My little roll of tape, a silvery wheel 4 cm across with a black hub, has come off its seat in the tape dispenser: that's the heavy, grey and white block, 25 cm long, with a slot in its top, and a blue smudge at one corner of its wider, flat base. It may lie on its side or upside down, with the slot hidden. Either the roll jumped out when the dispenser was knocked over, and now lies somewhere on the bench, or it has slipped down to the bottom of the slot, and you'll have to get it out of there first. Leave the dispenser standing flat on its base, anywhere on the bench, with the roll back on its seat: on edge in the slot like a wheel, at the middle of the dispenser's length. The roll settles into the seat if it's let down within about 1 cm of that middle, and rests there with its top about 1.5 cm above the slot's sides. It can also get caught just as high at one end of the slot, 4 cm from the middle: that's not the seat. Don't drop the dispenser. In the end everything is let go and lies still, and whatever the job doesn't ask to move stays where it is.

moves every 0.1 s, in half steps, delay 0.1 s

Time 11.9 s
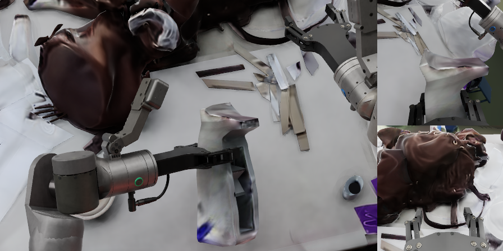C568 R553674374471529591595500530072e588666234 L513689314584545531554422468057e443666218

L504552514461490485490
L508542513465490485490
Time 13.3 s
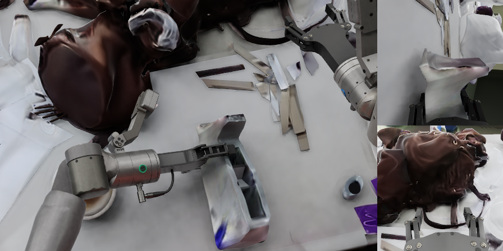C568 R553674374471529591595500530072e588666234 L515706318586544525544410503057e435662228

hold
L502500501499500497514
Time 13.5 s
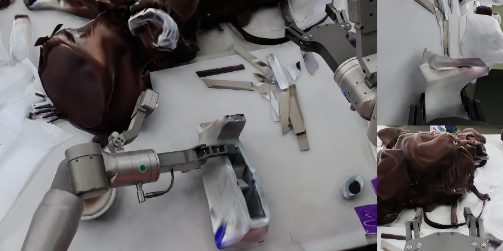C568 R553674374471529591595500530072e588666234 L515706318587543525544410503057e434661229

L502500501499500497511
L503500499501502498509
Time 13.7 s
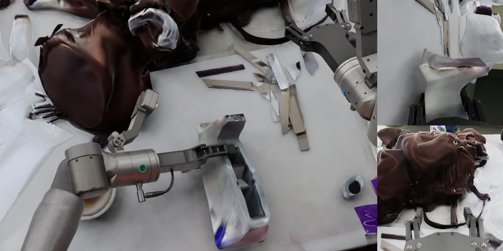C568 R553674374471529591595500530072e588666234 L515706318587543525544410504067e434661229

hold
hold
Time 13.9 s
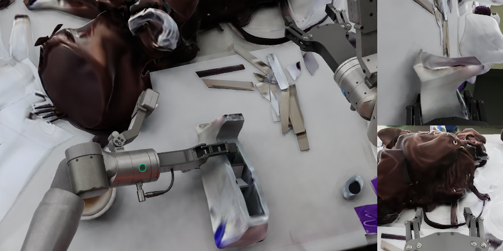C568 R553674374471529591595500530072e588666234 L515706318587543524543410503068e434661229

hold
hold
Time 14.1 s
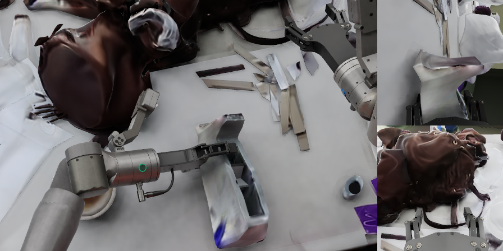C568 R553674374471529591595500530072e588666234 L515706318587543524543410503068e434661229

hold
hold
hold
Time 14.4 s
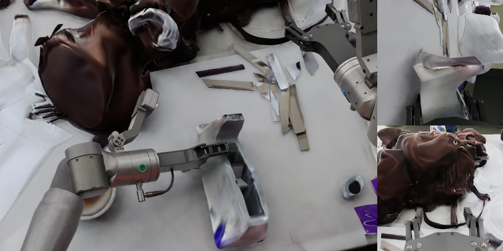C568 R553674374471529591595500530072e588666234 L515706318587543524543410503068e433661229

R504504487493498496500 L481502494
R508510475486496491500 L461506490
R511514457477494486500 L451510489
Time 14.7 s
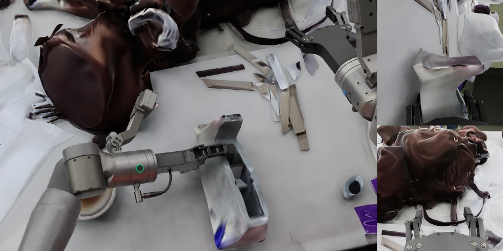C568 R554675371471534589595499532072e590666234 L512706316588542523543410502068e431660228

R515518446471494485500 L449508490e450472493
R516514444470492482494 L437502488e440464491
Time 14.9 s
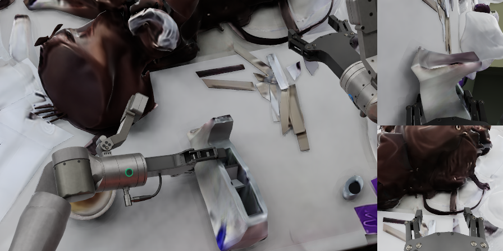C568 R555678366471545584594497534072e593665233 L508706315588541524542409503068e427658227

R516514444470492482494 L427498485
R514512450474494483500 L438470489
